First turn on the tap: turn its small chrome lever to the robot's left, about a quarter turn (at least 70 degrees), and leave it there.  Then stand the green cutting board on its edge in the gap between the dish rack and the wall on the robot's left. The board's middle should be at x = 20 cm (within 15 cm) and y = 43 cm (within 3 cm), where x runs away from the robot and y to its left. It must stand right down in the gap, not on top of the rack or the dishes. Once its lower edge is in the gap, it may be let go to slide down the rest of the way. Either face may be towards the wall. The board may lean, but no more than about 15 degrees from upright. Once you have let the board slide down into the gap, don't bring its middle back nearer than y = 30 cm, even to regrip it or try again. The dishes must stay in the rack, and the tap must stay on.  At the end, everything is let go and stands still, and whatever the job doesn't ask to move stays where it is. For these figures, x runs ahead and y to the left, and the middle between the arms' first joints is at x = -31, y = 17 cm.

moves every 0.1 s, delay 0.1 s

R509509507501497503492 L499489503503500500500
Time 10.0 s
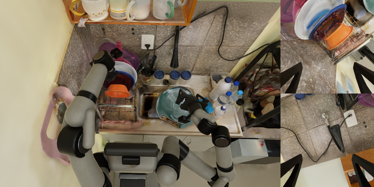C561 R560675350500538592406469513090e593719258 L460677378502596529571519432089e456624281

R519518514503495507492 L497476507507499501500
R519519513502496507500 L498475507507499501500
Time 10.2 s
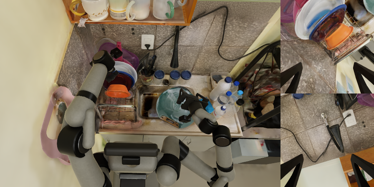C561 R562677352496536593406466509084e592721258 L460676379502595530571519433089e456624280

R518518510503495506489 L499473507508500501500e487499497
R519521513503493507489 L498472508509499502500e484499499
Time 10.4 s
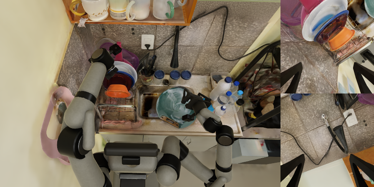C561 R566681354492535593408462506078e590725256 L461670380502594535571523434089e455624280

R525523515503494509495 L492470510510498501500
R516511509503496506500 L488483507506498501500
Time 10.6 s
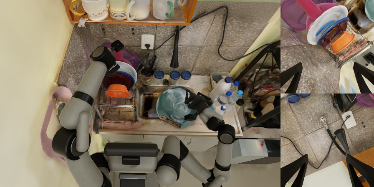C561 R570687358485533593409458500069e588729257 L462664381502591541571527435089e453624279

R514511511503497506488 L494479507506499501500
R515516516504495507488 L496472509508499501500e492500501
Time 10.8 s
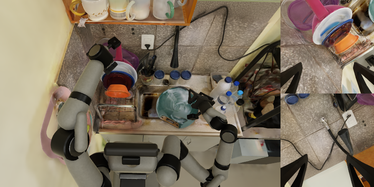C561 R573690360481529594411454496064e587733258 L460661383502590544573529438089e452624279

R521522520503495509494e495512506 L496466510510499502500e492500501
R514510512503497506500e498505503 L494480506507499501500
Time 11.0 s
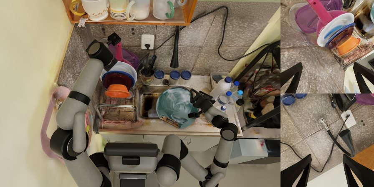C561 R577694363477528593413451493057e586734259 L461655384502587549572533439089e451624279

R508510517503498505487 L489481506506497501500
R505513527503498507487 L494474507508498501500
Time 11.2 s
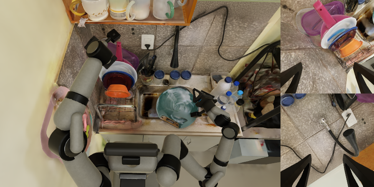C561 R580696366474525593415448490054e586735260 L460651385501585552572535441089e450623279

R506516532503498508494 L495467508510498502500
R506505519503500505500 L498478505507500502500
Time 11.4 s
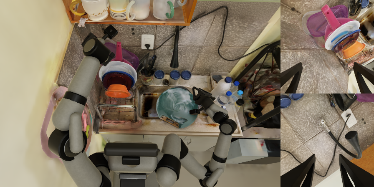C561 R580701372471523593418445488043e586736262 L458647387501583556574538444089e450623279

R502504521502501505488 L499477503507500502500
R500506530503501506488 L500471502508500502500
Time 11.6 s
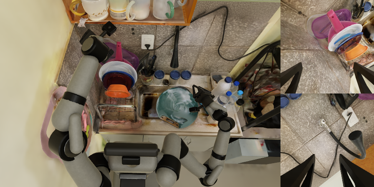C561 R581702376471520593419442487040e586737264 L458643388500580559574540446089e451623279

R498511535502501506494 L498463503511499502500
R500503522502501503500e508493507 L500474502508500502500e498499498
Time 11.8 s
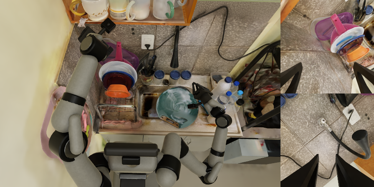C561 R581705382470518594422439487030e587737266 L457637388500577564574543449089e451623278

R497501523502501503488e509491508 L500477500507500502500
R497506531501502504488 L496472498508498501500
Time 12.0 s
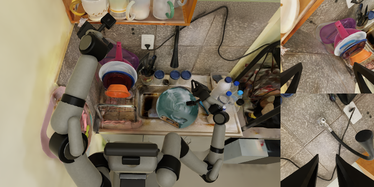C561 R580705387471515594423438486027e589735268 L459632388500573568573546450089e451623278

R495512535500501505494 L491468497509497501500
R498501522502501503500 L494475497507498501500
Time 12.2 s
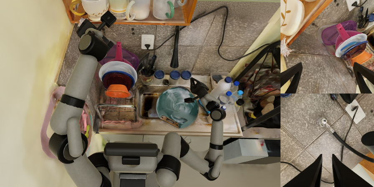C561 R579708393471515595425435487017e590734271 L458628388499571571574548453089e451623277

R498499523502502503495 L499475496507499501500
R496503531501502504495 L497471496508499501500
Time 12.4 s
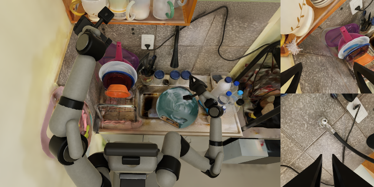C561 R579709398472513595426434487017e591733274 L458624388499568573575550455089e452623276

R493506537501502504500 L496464494510499502500
R497498524502502502500 L499474495507499502500
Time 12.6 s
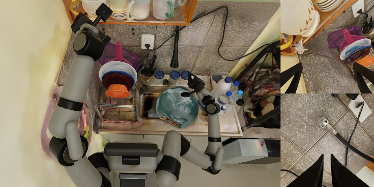C561 R578711405472512595428432488012e593731277 L457618387498564577575551459089e452623276

R496497523501502502500 L500475495507499501500e496499497
R495500531501503503500 L499471495508499502500e496499497
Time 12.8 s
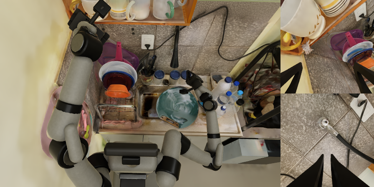C561 R577711411474511596429430488012e594729282 L458612386498559580575554462089e452622274

R492503534500502503500 L495470494509499501500
R497496524501502502500 L491480496506498500500
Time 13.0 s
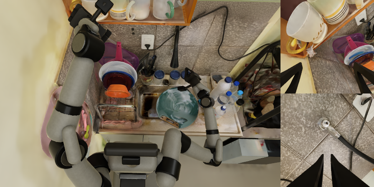C561 R575713416474511596430429489012e594728286 L459608385498556583574556464089e452622274

R499493520502502502488 L494480496506498500500
R497498519501502502488 L498480496506499501500
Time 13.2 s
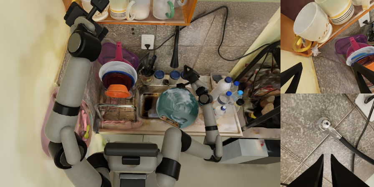C561 R575712420475511596430429490007e594726290 L457605385497554584576556466089e452622274

R496501518500502502500 L499480496506499502500
R497498515 L499483497505499502500
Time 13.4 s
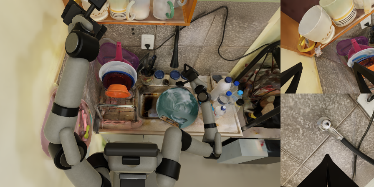C561 R574713424476511596431428490000e593726293 L456602384497552586576557469089e452622274

R499498513501502502500 L500485498504500502500
R499500510 L502487498503500502500
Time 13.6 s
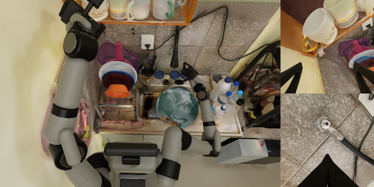C561 R573713426477510597431428491000e592725295 L455600383496550587576557470089e452622274

R498501509 L502489498503500502500
R498500509 L503491498e495499500
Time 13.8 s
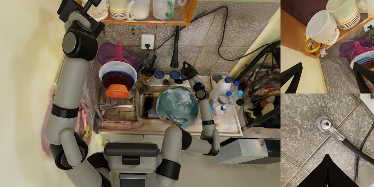C561 R573713428477510597432428491000e592725297 L455598383496548588576558472089e452622274

R498500509500501502500 L502491498503500501500e494499501
R498500509 L497493498
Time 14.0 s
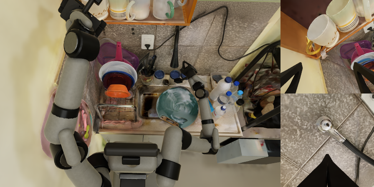C561 R573713429477510597432427491000e591725298 L457595383497546589575560472089e452622274

R498500506 L492497500
R499499503 L497499500
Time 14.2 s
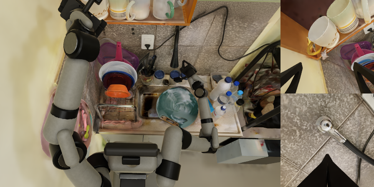C561 R573714431478510597432427492000e591725299 L457594382497545589575560473089e452622274

L498499500
hold
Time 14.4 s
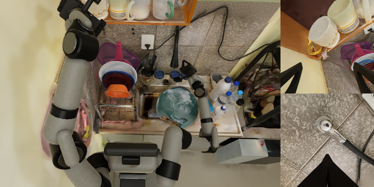C561 R573713431478509597432427492000e591725299 L457594382497545589576560473089e452622274

hold
L498499500
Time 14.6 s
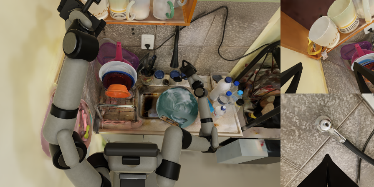C561 R573713431478509597433427491000e591725300 L457594382496545589576560473089e452622274

hold
hold
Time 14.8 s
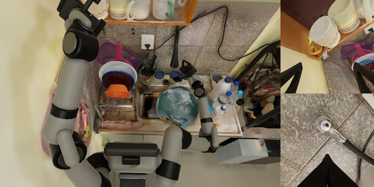C561 R573713431478509597433427492000e590725300 L456594382496545589576560473089e452622274

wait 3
R497501510
R495501521
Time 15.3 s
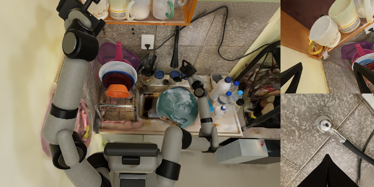C561 R573714432478509597433426492000e590725301 L456594382496545589576560473089e452622274

R492498527
R491494529
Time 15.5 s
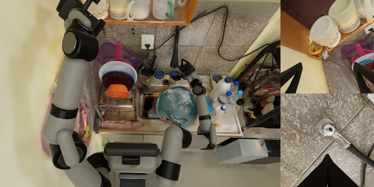C561 R572716437479510597433426493000e588724305 L456594382496545589576560473089e452622274

R490494526
R489495522
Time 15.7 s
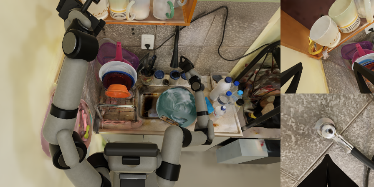C561 R571715443479510597433426493000e585723310 L456594382496545589576560473089e452622274

R485492514
R480490506
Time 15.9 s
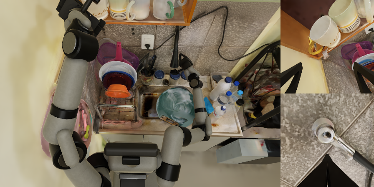C561 R569714447479509597433426493000e583722314 L456594382496545589576560473089e452622274

R476494502
R473498500
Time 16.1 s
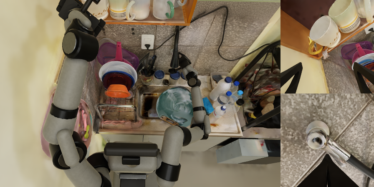C561 R566713448479509597433426493000e582722316 L456594382496545589576560473089e452622274

R480499500
R484504499
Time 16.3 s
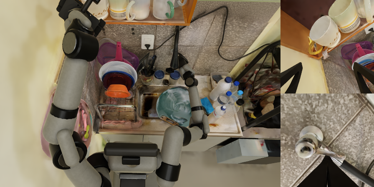C561 R560712448478509597433426492000e581722316 L456594382496545589576560473089e452622274

R488508499
R486511499
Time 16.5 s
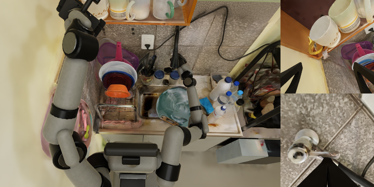C561 R558712449478508597433426491000e580723317 L456594382496545589576560473089e452622274

R489510499
R493509499
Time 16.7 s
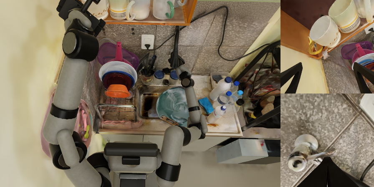C561 R556714449478508597433426491000e579724317 L456594382496545589576560473089e452622274

R495508499
R494509499
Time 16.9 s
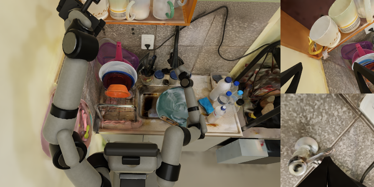C561 R555715449478508597433426491000e578725317 L456594382496545589576560473089e452622274

R494510499
R495510499
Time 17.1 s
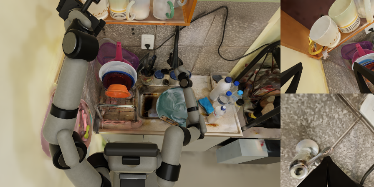C561 R554716449478509597433426492000e578725317 L456594382496545589576560473089e452622274

R495510499
R496507499
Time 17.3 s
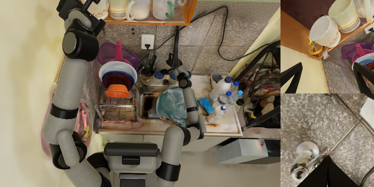C561 R553717449479509597433426492000e578726317 L456594382496545589576560473089e452622274

R498505499
R499502499
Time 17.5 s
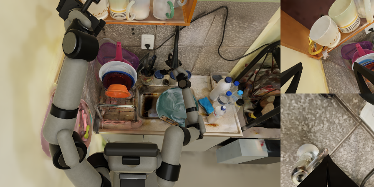C561 R552718449478509597433426492000e577726317 L456594382496545589576560473089e452622274

R500502499
R500503499
R500503499
R500502499
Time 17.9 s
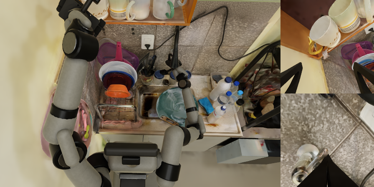C561 R552718449478509597433426491000e577727317 L456594382496545589576560473089e452622274

hold
hold
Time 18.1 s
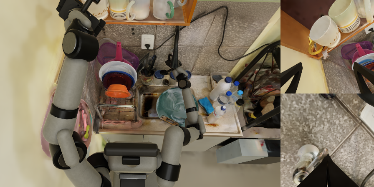C561 R552718449478509597433426492000e577727316 L456594382496545589576560473089e452622274

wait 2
R505498486500501501500
R509496471
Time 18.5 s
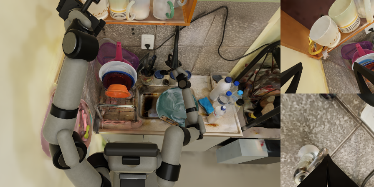C561 R552718448478509597433426491000e578727315 L456594382496545589576560473089e452622274

R512498475
R515503476498502501514
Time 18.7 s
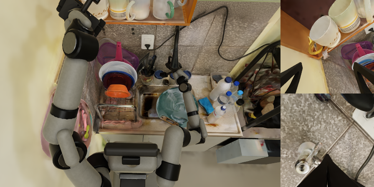C561 R553717442477508597433426491000e580730310 L456594382496545589576560473089e452622274

R513504470498501503507
R514504466498500503505
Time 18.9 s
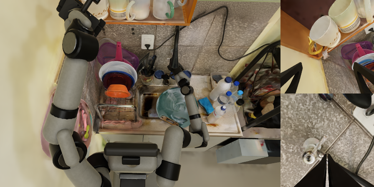C561 R555717437478508597435425492005e583731306 L456594382496545589576560473089e452622274

R516513468496501503500
R513517468496500503505
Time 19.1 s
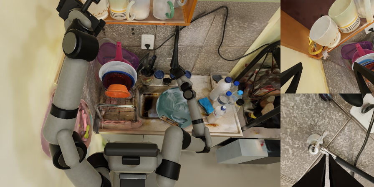C561 R558718430478509597436423492005e585733299 L456594382496545589576560473089e452622274

R511519468496499503505
R512521469496499504508
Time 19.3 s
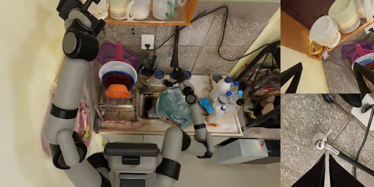C561 R561720423478510597438422494007e587734292 L456594382496545589576560473089e452622274

R511522470495499504506
R511523470495499504500
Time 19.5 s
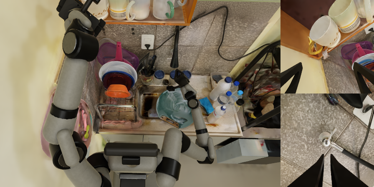C561 R564725416478512597441419497014e588736284 L456594382496545589576560473089e452622274

R512522471496499505507
R512522471496499505507
